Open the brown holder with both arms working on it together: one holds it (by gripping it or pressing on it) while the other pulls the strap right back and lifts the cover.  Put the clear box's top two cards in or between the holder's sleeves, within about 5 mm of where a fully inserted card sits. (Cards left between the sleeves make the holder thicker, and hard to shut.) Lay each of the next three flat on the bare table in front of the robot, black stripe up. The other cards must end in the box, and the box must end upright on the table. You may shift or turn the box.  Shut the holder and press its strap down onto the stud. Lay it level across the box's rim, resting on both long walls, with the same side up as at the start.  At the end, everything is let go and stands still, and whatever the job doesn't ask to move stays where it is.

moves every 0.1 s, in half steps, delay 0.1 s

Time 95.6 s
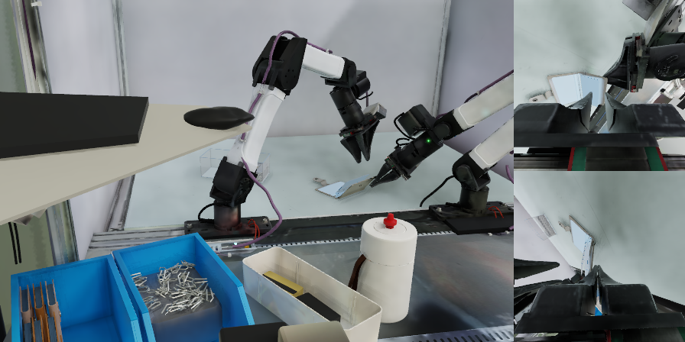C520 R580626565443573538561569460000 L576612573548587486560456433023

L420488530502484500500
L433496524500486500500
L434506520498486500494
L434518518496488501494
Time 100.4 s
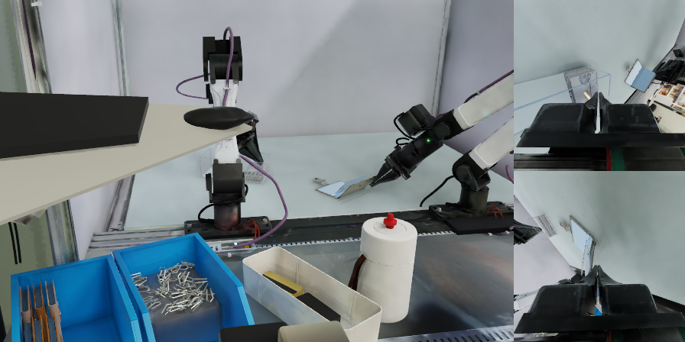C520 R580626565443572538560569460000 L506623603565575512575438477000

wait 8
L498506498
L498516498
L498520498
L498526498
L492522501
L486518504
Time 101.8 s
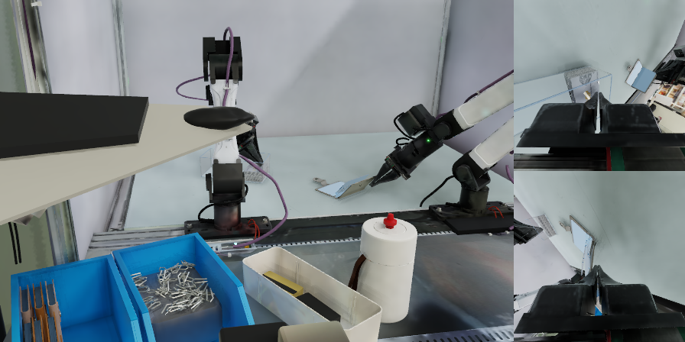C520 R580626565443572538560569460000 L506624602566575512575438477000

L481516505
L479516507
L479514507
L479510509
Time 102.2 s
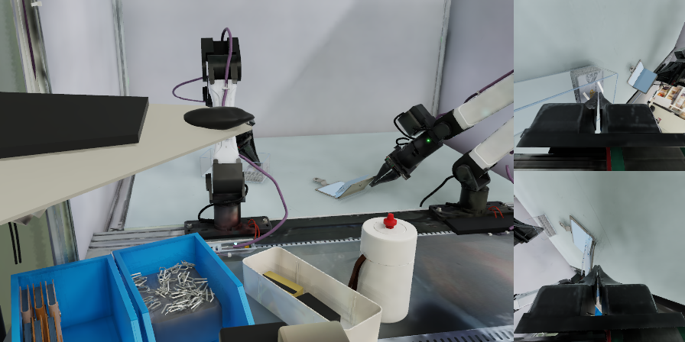C520 R580626565443572538560569460000 L504625603565575513575438480000

L485504508
L483504509500506502500
L485504506500506502500
L487506506500506502500
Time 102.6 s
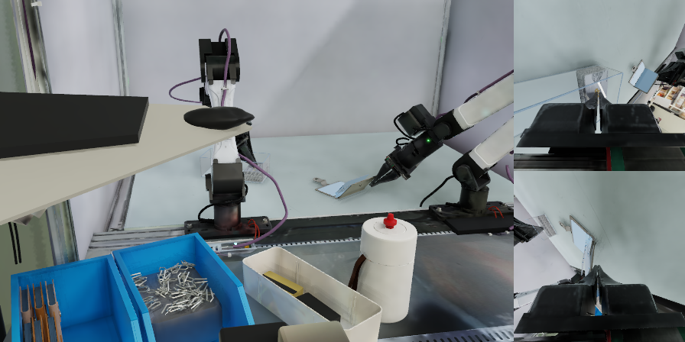C520 R580626565443572538560569460000 L501626604565575513575438480000

L490506501
L494506501
L496504503
L496504503
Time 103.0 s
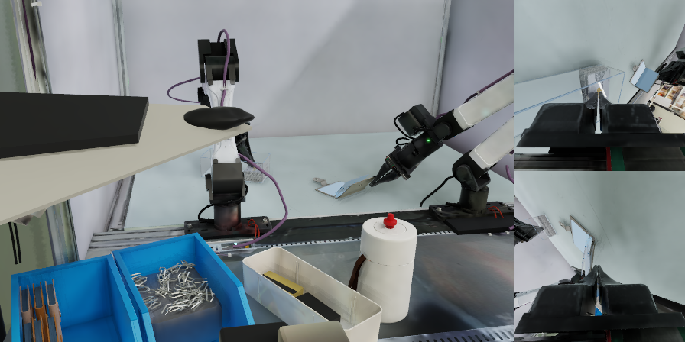C520 R580626565443572538560569460000 L500626604565575513575438479000

L496504503
L496506503
L498504500
L498504500
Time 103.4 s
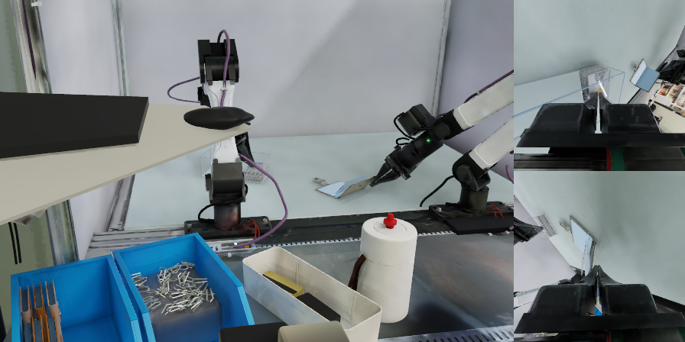C520 R580626565443572538560569460000 L500626604565575512575438478000

L498504500
L498504500
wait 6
L512496496
L525490492
L535494489
L539496488
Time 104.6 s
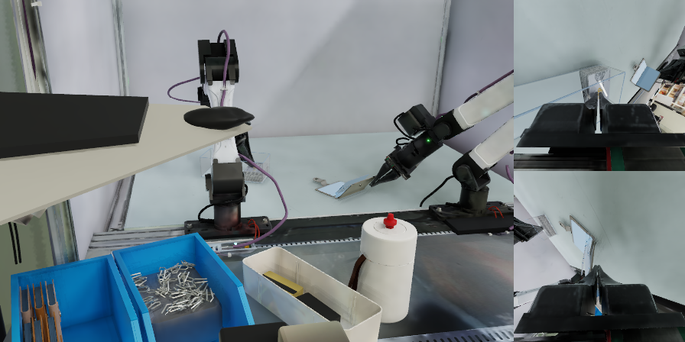C520 R580626565443572538560569460000 L500626604565575512575438478000

L535502489
L527508490
L511508492
L501508494
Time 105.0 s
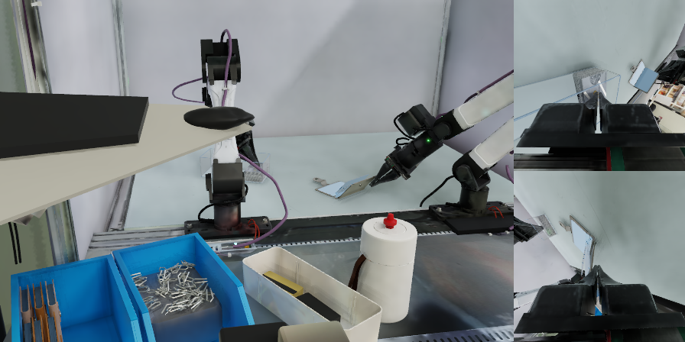C520 R580626565442572538560569460000 L503626604566575512575438478000

L495508497
L490508497
L486508500
L484508500
L482508501
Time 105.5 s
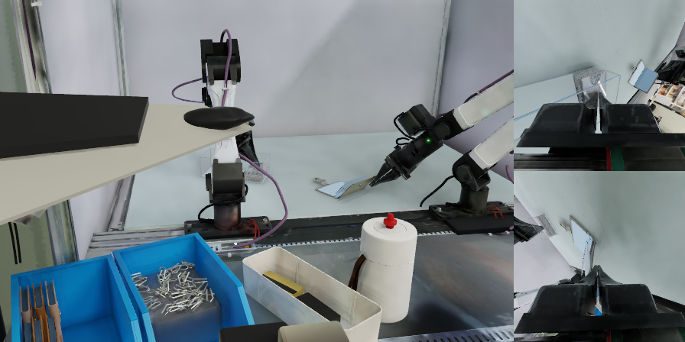C520 R580626565442572538560569460000 L503626604566574512574437478000

L478508501
L476508503
L478508503
L482508501
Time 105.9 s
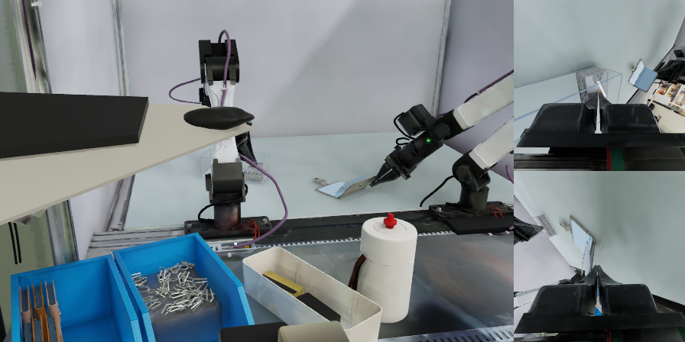C520 R580626565442572538560569460000 L501626604567573512574436478000

L488508500
L490508499
L490508499
L490508499
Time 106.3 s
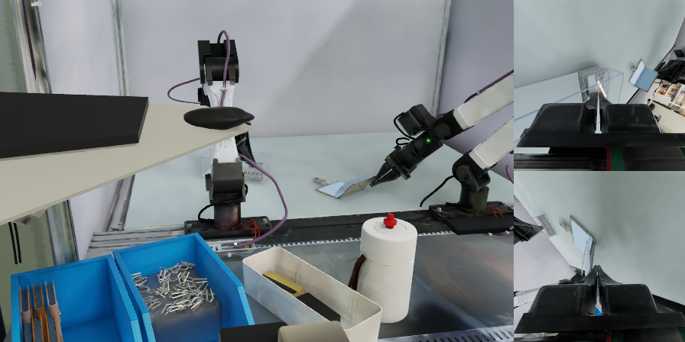C520 R580626565442572538560569460000 L501626604567573512574436478000

L490508499
L492508499
L492506499
L494506499
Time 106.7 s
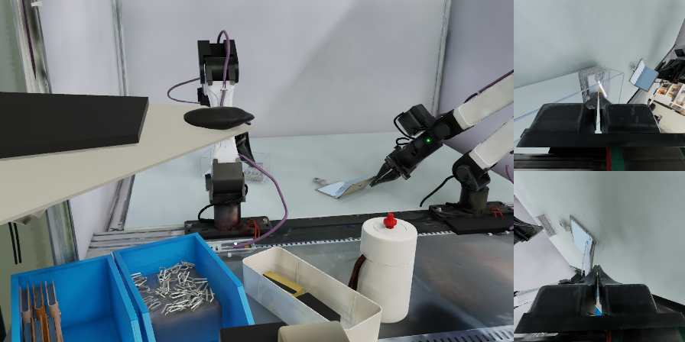C520 R580626565442572538560569460000 L500626604567573512574436477000

L494506499
L496506499
L496506499
L496506499
L496506499
L496506499
L496506499
L496506499
L496506499
L492508501
L490510501
L484510502
L481510505
L477510505
L475510506
L477510505
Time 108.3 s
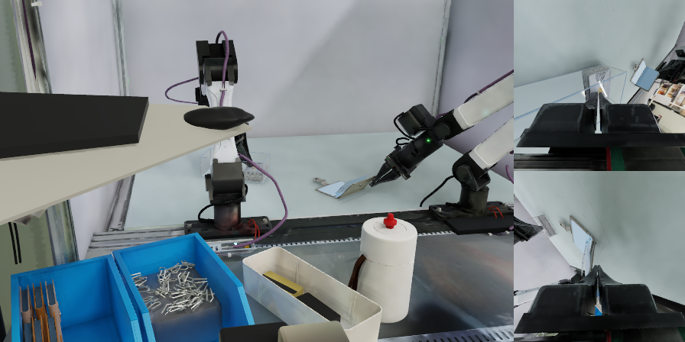C520 R580626565442572538560569460000 L498626605566574512574437478000

L479510507
L485510506
L490510503
L494508503
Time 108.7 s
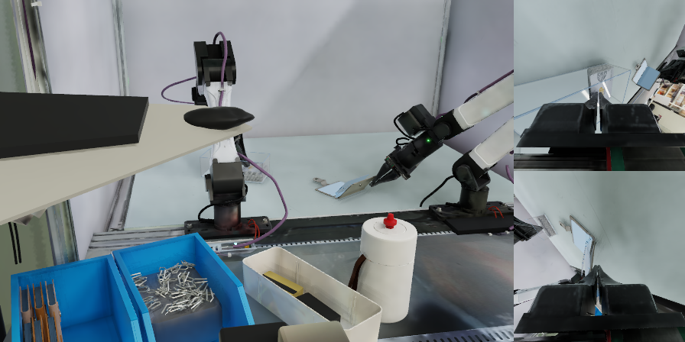C520 R580626565442572538560569460000 L496626605566574512575437479000

L496508503
L496510503
L496510503
L496510503
L496510503
L496510503
L496510503
L496510503
L496510503
L496510503
L504506501
L512504498
L518500497
L521498495
L533492491
L541486490
L553488486
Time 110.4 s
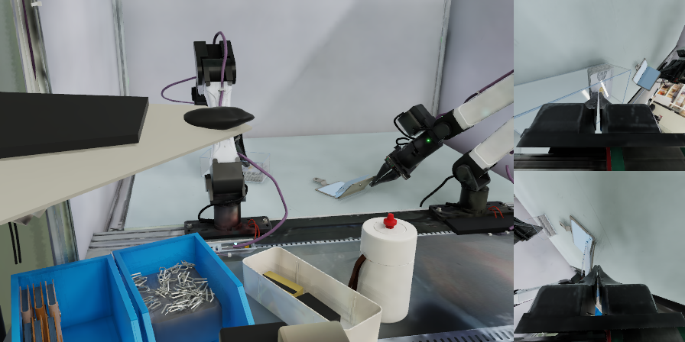C520 R580626565442572538560569460000 L496626605565575512575438479000

L564488482
L562494483499500490500
L554500484496500488500
L541504488496500486500
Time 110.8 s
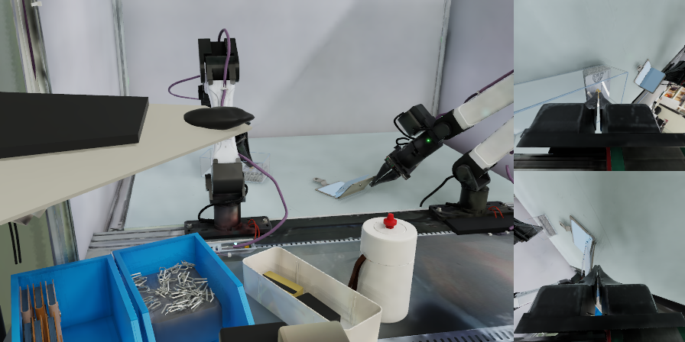C520 R580626565442572538560569460000 L499626604561578514578442477000

L533506489496500486500
L527506490496502488500
L523508491496502488500
L519508493496502488500
L513508494496502488500
L512506496496502488500
L510508497496504488500
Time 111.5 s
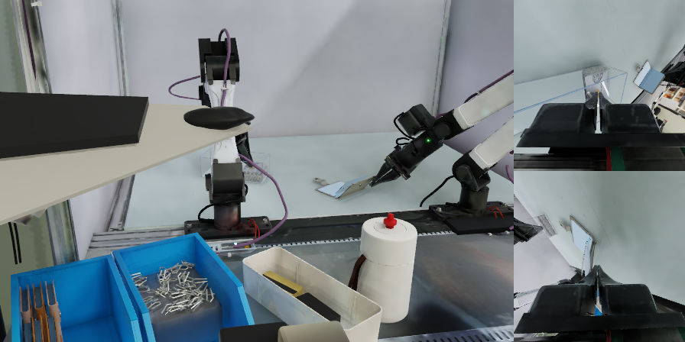C520 R580626565442572538560569460000 L499626604562577514578442478000

L506506497496504488500
L502506498499504490500
L504506497499502492500
L504506499
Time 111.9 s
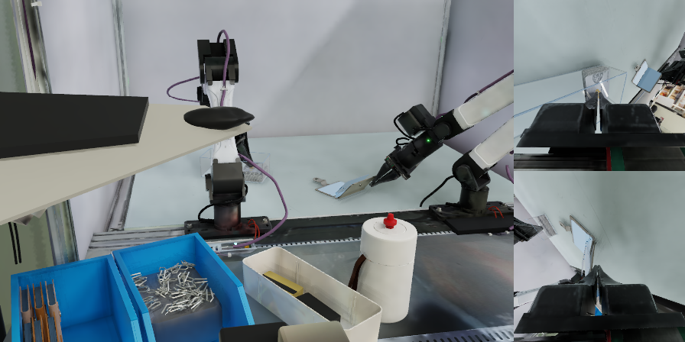C520 R580626565442572538560569460000 L499626604564575513576439478000

L504506497
L504506499
L504506497
L504506499
L504506499
L504506499
L504506497
L504506499
L504506497
L504506499
L504506499
L504498499
L504490499
L506486499
L510480499
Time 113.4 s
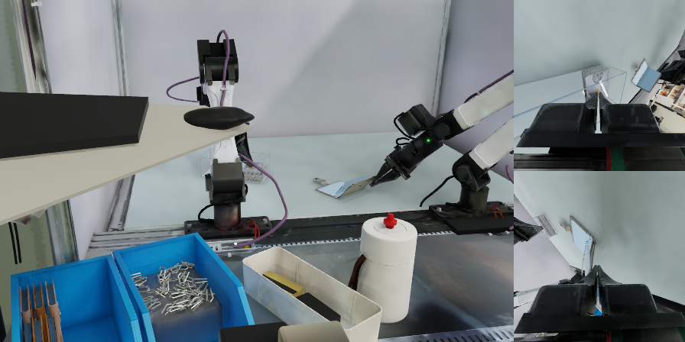C520 R580626565442572538560569460000 L499626604564575513576439478000

L523480495
L537482491
L539482490
L541482490
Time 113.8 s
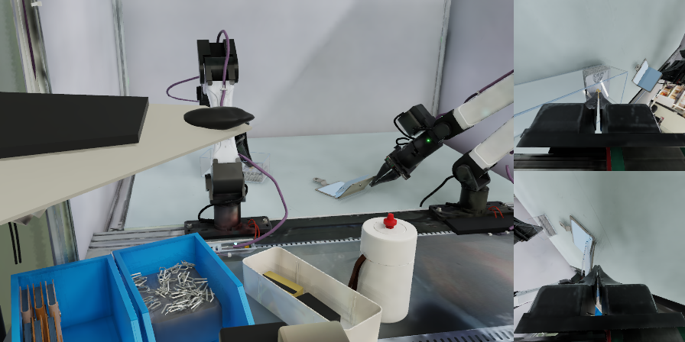C520 R580626565442572538560569460000 L498626604564576513577440478000

L547484487501500492500
L553486486501502490500
L556486484498502488500
L556488484498502488500
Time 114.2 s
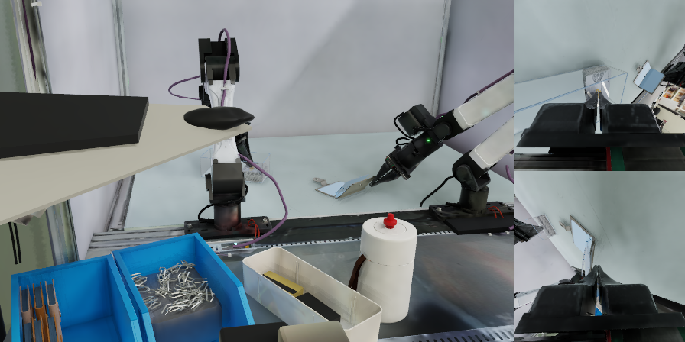C520 R580626565442572538560569460000 L499626604561578514579442478000

L554492484496502486500
L552494484496502486500
L550496485496502486500
L546498485496502486500
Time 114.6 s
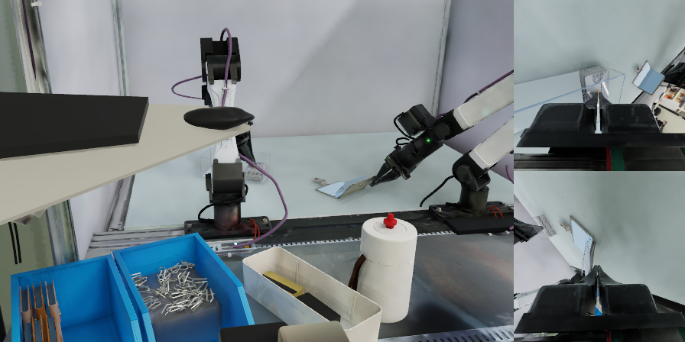C520 R580626565442572538560569460000 L501626604561578514579443478000

L546498483496502486500
L546496483496504486500
L546496483498504486500
L546496483496504486500
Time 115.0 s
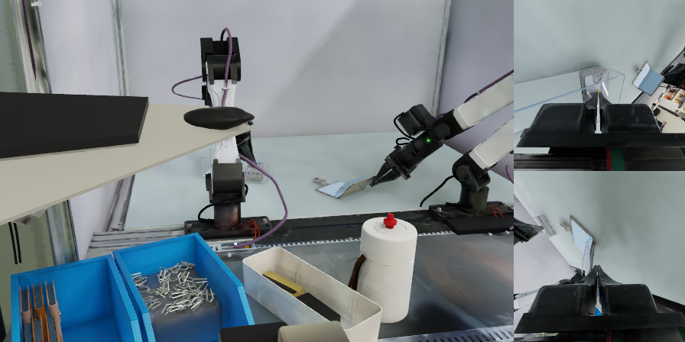C520 R580626565442572538560569460000 L501626604561578515579443479000

L546496483496504486500
L546496483496504486500
L544496483496504486500
L544496483496504486500
L544496483496504486500
L544496483496504486500
L544496483496504486500
L544496483496504486500
L544496483496504486500
L500500500500500500500
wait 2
L508500499
L502500500
L498500500500498500500
L492500501
L488500502500496500500
L484500502
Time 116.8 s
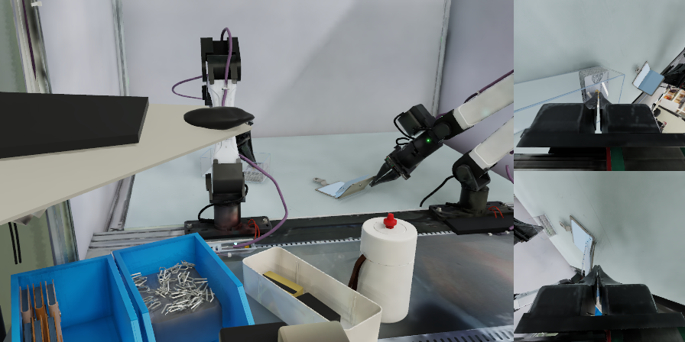C520 R580626565442572538560569460000 L501626604560578515579443479000

L482500503500494500500
L486500502
L492500501
hold
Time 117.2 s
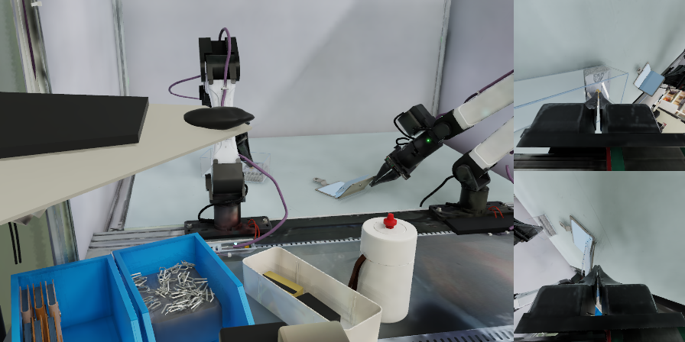C520 R580626565442572538560569460000 L499626605560578516580443480000

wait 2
L502496500497506492500
L504492499496512484500
L508486499496512484500
L514480496498510486500
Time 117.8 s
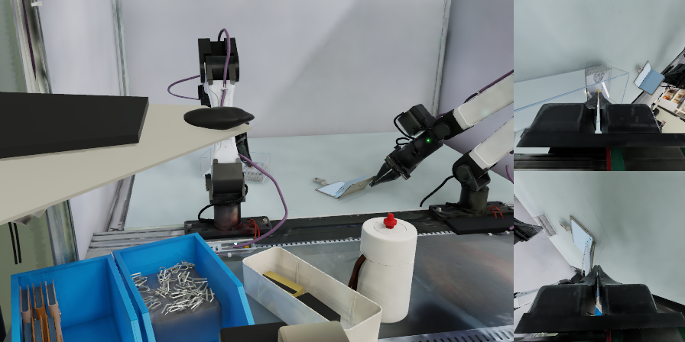C520 R580626565442572538560569460000 L498626605561578514579442480000

L516480496501506490500
L516480498501504490500
L516480498499502490500
L518480497499502490500
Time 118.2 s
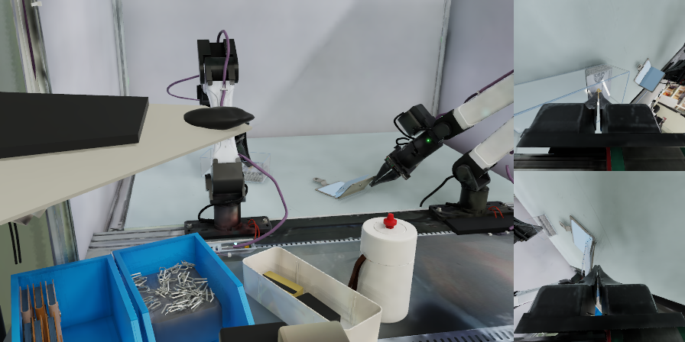C520 R580626565442572538560569460000 L497626605562578512578441477000

L518480497498500488500
L518480497500500488500
L518482497500500488500
L518482499500500488500
L518482499501500490500
L516482500501500490500
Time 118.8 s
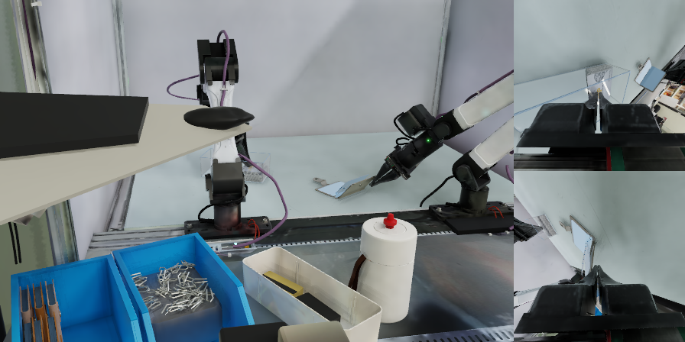C520 R580626565442572538560569460000 L497626605562578511578442477000

L514484502501500490500
L514486502501500492500
L511488504503500493500
L507492505
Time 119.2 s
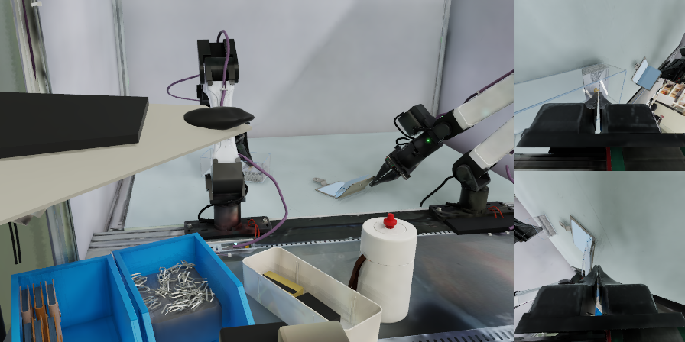C520 R580626565442572538560569460000 L499625604564576511576439478000

L503494504
L500494502
L498496502
L498496502
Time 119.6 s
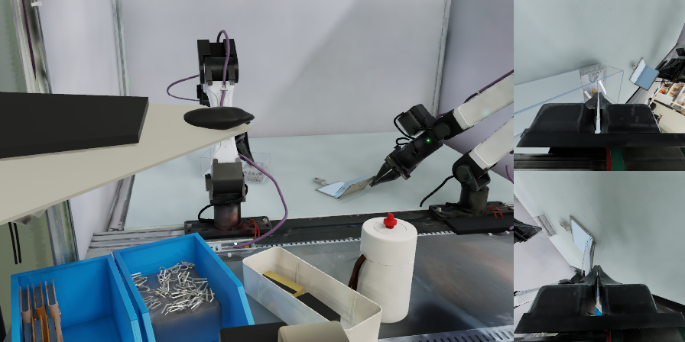C520 R580626565442572538560569460000 L499624604565575511575438477000

L498496502
hold
L498496502
L498496502
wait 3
L514498496
L525500492
L531500489
L534506487
L530512485
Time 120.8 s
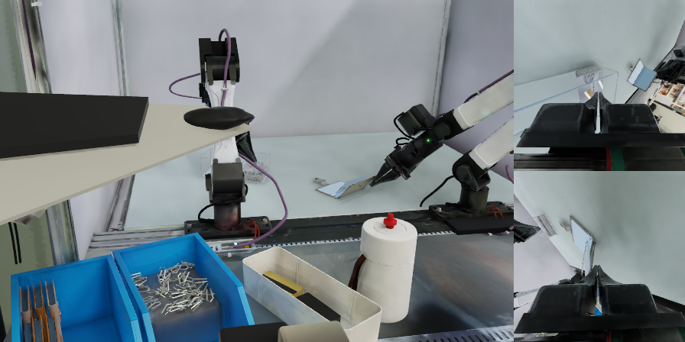C520 R580626565442572538560569460000 L502623604565575512575438477000

L522516487
L520518487
L515516490
L513516492
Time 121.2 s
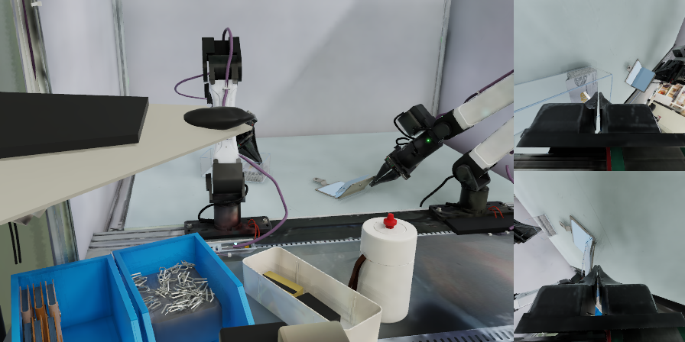C520 R580626565442572538560569460000 L505623603566575512575437478000

L509518493
L505522491
L505522491
L503520492
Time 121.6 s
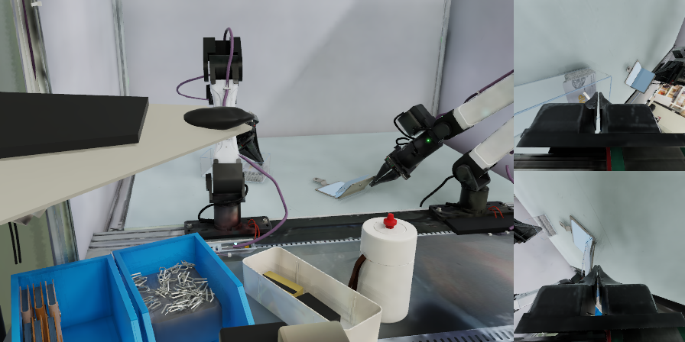C520 R580626565442572538560569460000 L506624603566574512575437478000

L503518492
L503516492
L503516490
L503516490
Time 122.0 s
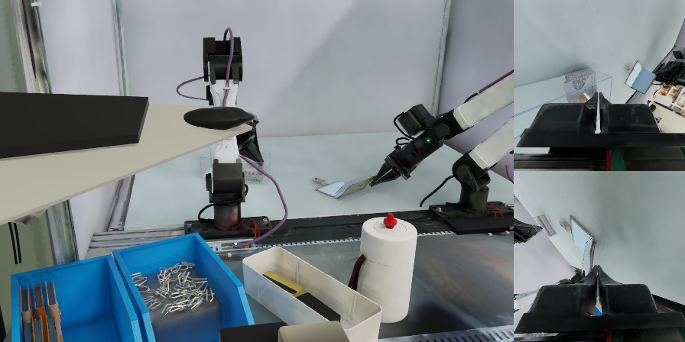C520 R580626565442572538560569460000 L506624603566574513575438478000

L503514492
L499508496
L498504500
L496502501
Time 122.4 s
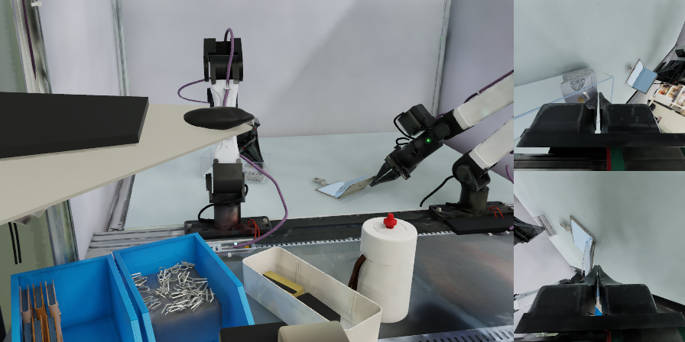C520 R580626565442572538560569460000 L507626602566574512575437478000

hold
hold
hold
hold
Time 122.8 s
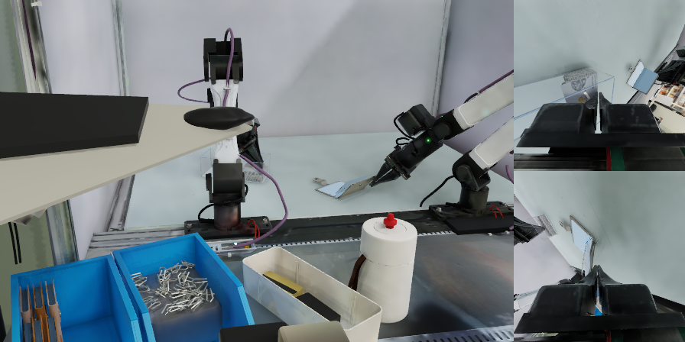C520 R580626565442572538560569460000 L507626602565575512575438477000

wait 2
L498502500502504502500
L498502500506508501500
L496502501504506501500
L494502501504506501500
L494502501
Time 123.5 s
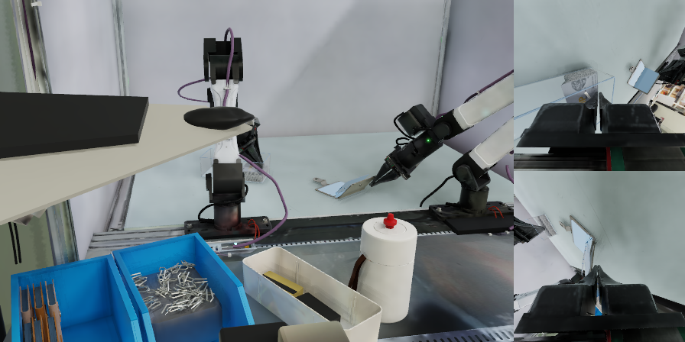C520 R580626565442572538560569460000 L507626602565575512575439476000

L494502501
L496502501
hold
hold
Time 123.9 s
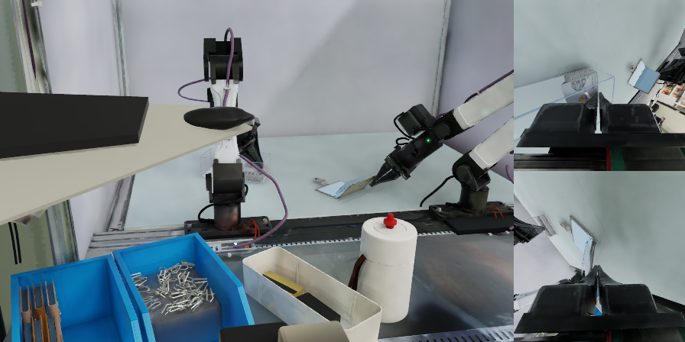C520 R580626565442572538560569460000 L507626602565575512575439475000

L498502500502504502500
L494502501
L492502501
L488502504500498502500
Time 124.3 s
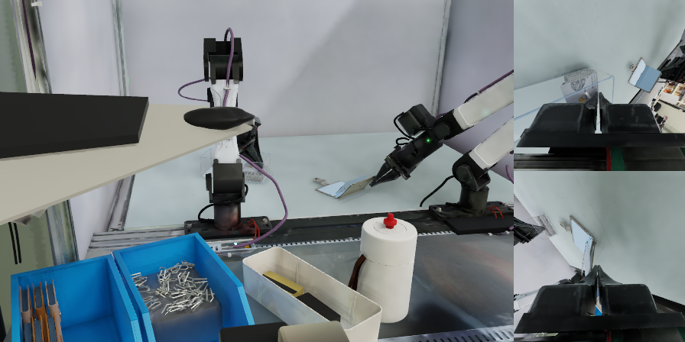C520 R580626565442572538560569460000 L507626602565575512575439473000

L488502504
L484502504
L482502505498494500500
L482502505498494500500
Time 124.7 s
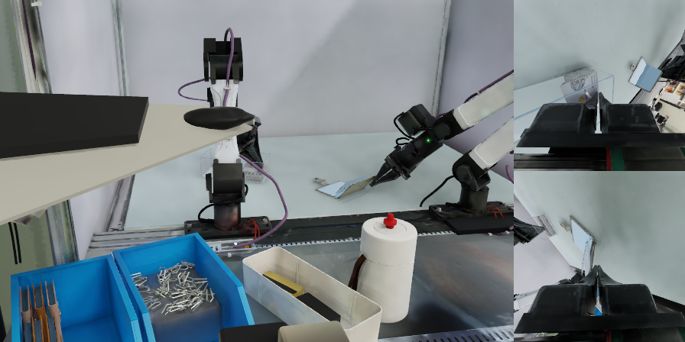C520 R580626565442572538560569460000 L506626602565575512574439472000

L487502506
L491504505
L493502505
L493504505
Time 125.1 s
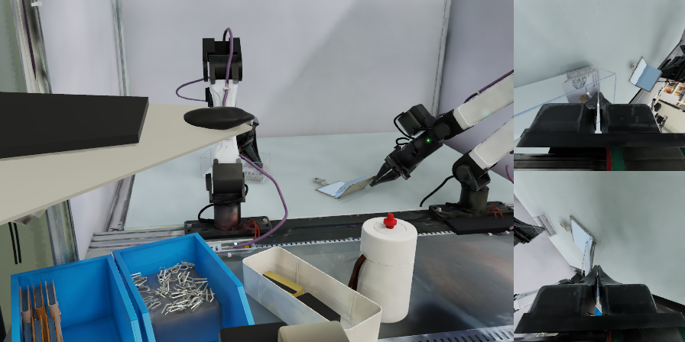C520 R580626565442572538560569460000 L505626602565575512575439473000

L495502505
L497504505
L501504504
L502504502
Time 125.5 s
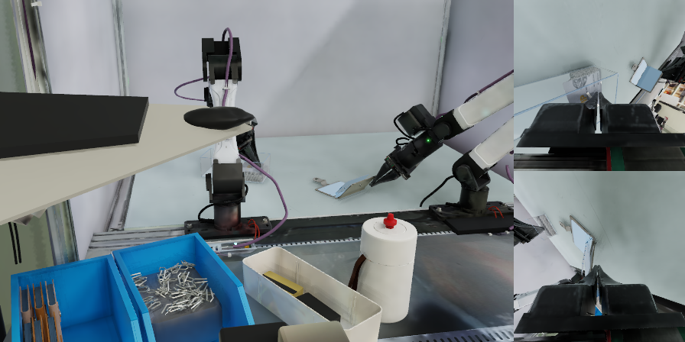C520 R580626565442572538560569460000 L504626602565575513575440474000

hold
L502502502
L502502500
L502502500
L504502497
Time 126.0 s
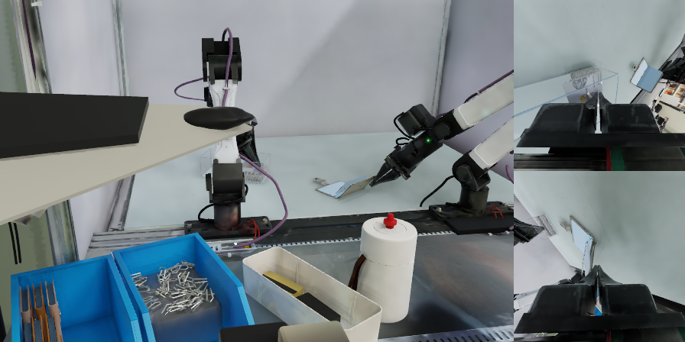C520 R580626565442572538560569460000 L504626603564575513575440474000

L504502497
hold
hold
L500502500
L496502501500498500500
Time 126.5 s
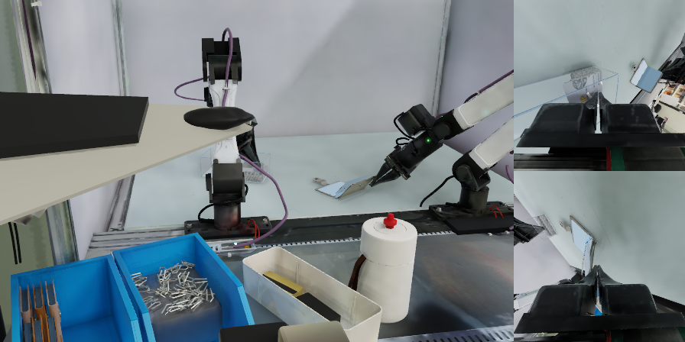C520 R580626565442572538560569460000 L504626603564575513576440474000

L496494501496498499500
L496486503492498497500
L496476503493498497514
L496466499494498499506
L481458497496498499511
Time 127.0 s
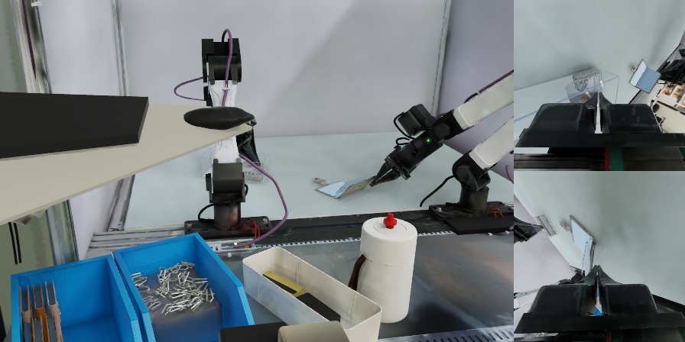C520 R580626565442572538560569460000 L504625604565575512576439476005

L466456501
L449464508500500500516
L444478506498502500511
L451494499496506499508
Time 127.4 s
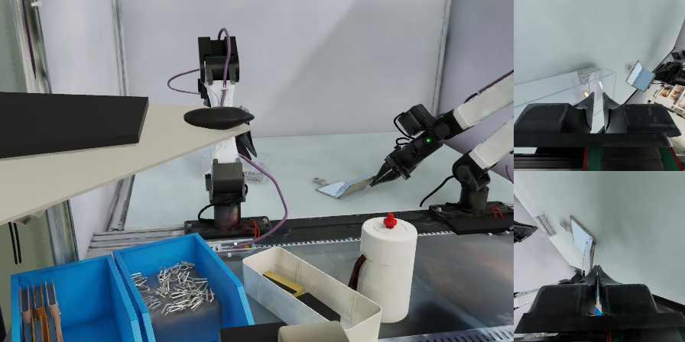C520 R580626565442572538560569460000 L498620607564575514576439478018

L462500491496506499500
L472498490498508498500
L480496491500506498500
L485498496502506498500
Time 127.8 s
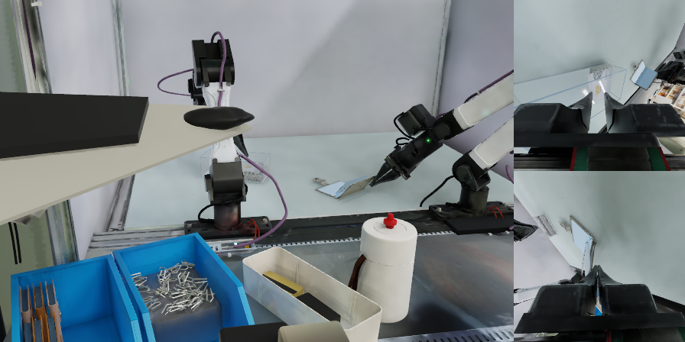C520 R580626565442572538560569460000 L492621608564575513576439479022

L487504494
L487506496
L488506498
L490502497
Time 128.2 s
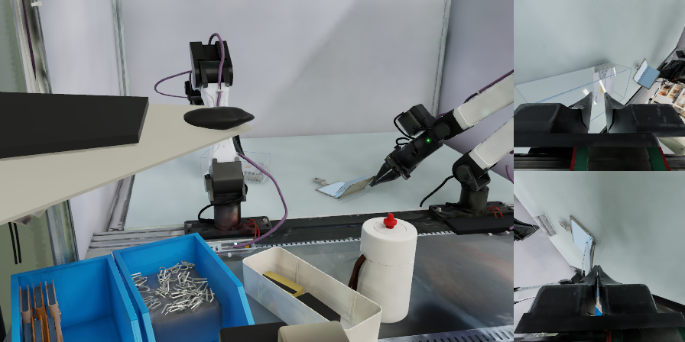C520 R580626565442572538560569460000 L490623608564575512576439479022

L493496497
L497492496
L499490496
L499490496
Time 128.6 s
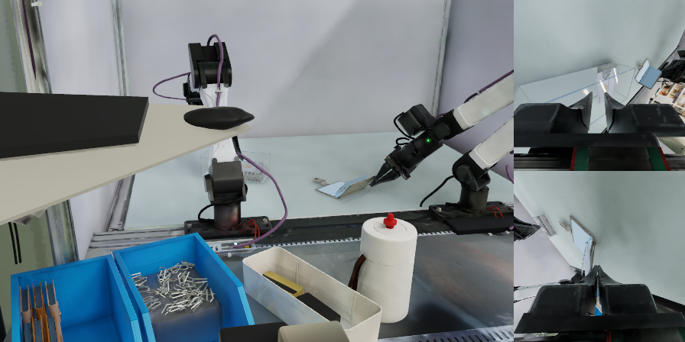C520 R580626565442572538560569460000 L489624608565575512576438479022

L499490496
L499490496
L502492498
L504494497
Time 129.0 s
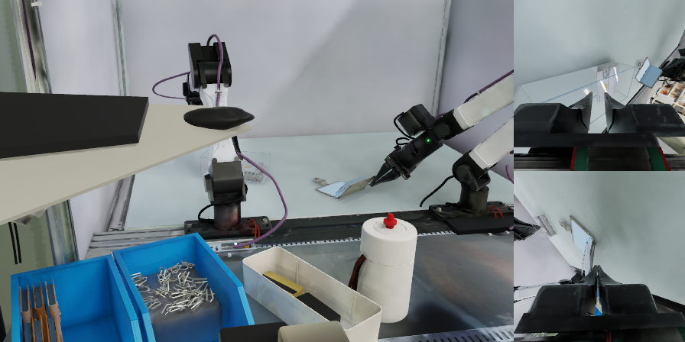C520 R580626565442572538560569460000 L488624608565575512576439477022

L504494499
L504494501
L502494502
L502494502
L502494502
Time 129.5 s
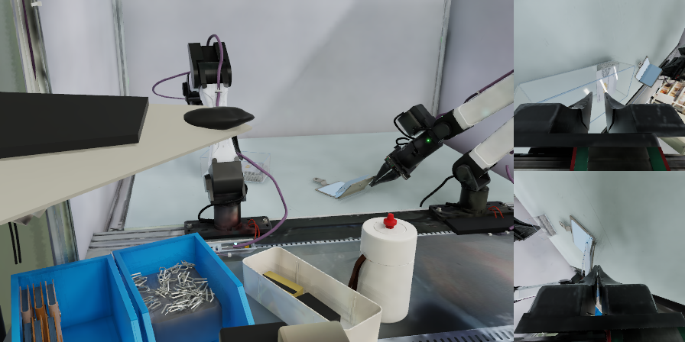C520 R580626565442572538560569460000 L489624608565575511575438477022

L502496502
L500496502
L500496502
hold
